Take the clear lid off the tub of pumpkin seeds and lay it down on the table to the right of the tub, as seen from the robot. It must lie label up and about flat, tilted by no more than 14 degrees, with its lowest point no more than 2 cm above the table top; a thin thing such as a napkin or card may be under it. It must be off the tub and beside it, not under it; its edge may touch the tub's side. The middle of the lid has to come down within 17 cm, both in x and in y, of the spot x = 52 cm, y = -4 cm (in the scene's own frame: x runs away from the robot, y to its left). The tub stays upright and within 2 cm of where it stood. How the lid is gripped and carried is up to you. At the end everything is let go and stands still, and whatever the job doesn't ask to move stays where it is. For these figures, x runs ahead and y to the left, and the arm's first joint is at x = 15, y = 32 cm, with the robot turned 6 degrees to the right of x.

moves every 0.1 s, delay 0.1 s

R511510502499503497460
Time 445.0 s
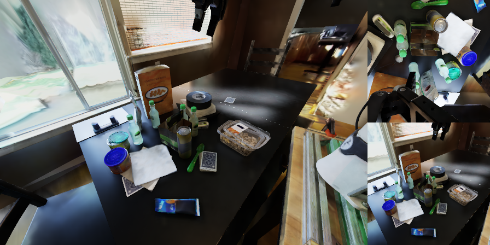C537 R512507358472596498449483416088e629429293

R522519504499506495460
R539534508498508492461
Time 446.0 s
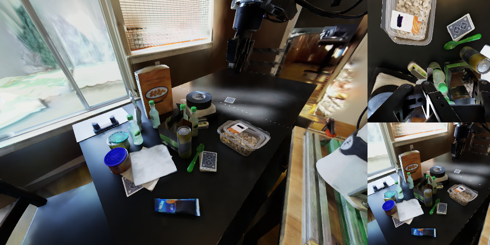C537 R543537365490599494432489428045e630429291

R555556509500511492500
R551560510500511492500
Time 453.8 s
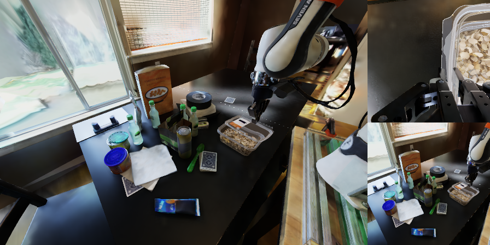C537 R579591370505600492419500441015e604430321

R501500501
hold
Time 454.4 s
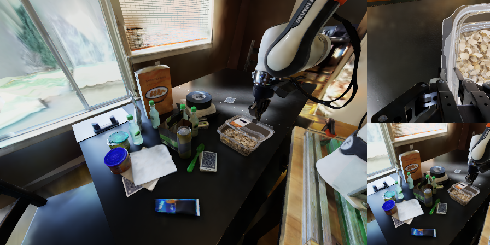C537 R579591370505600493419500442015e605430320

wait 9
R506502511
R512502522
R523502539
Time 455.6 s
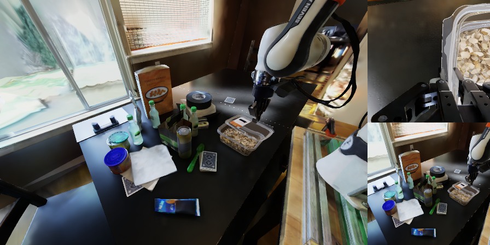C537 R579591371505600493418500442015e605430320

R531502553
R537502561
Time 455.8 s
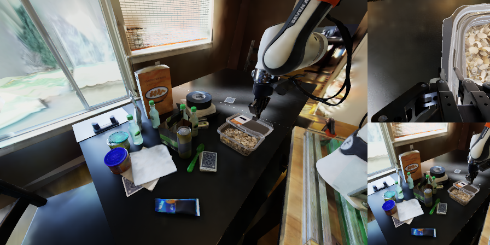C537 R583590378505600493419500442015e605431323

R538503565
R536507564
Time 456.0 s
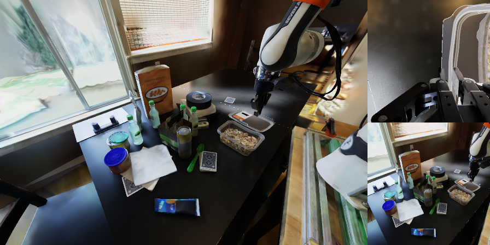C537 R590590387505600493419500442015e605432327

R534510564
R529527556
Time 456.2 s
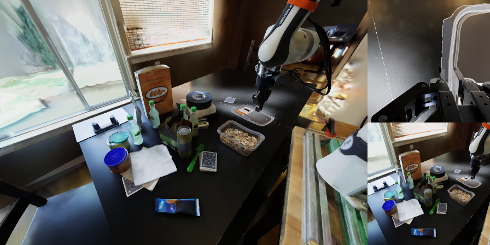C537 R594590394505600493419500442015e604433330

R525542550
R516554533
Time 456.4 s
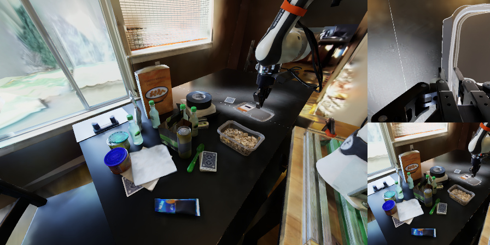C537 R600593404505600493418500442015e603437338

R507560522
R499556513
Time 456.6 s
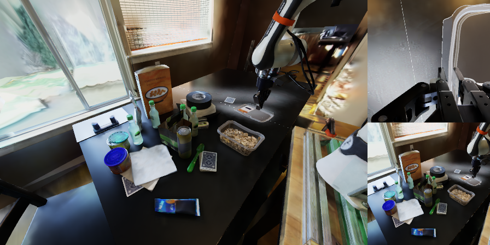C537 R603600408506599491418500442015e600442346

R496548508
R496535507
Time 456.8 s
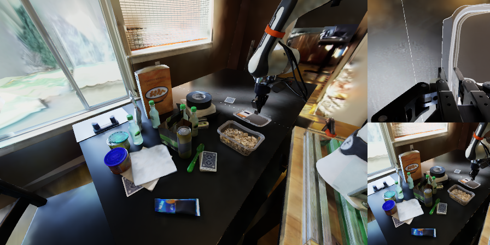C537 R602608408506599490419500442015e598447352

R497525506
R498516506
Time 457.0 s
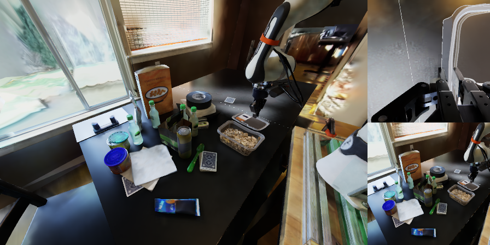C537 R602613408507599490419500442015e597450355

R498510505
R498506504
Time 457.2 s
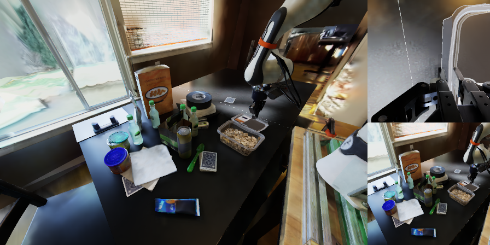C537 R602614409507599490419500442015e597452357

R498504504
R498503503
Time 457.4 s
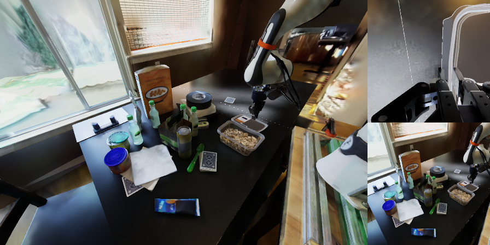C537 R602615409507599490419500442015e597452357

R498502503
R499502502
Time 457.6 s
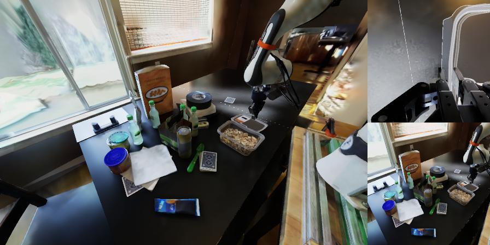C537 R602615409506599491419500442015e597452357

hold
hold
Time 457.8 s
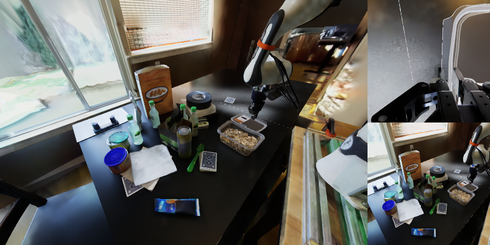C537 R602615410505600492419500442015e597453358

hold
R500499499500500499517
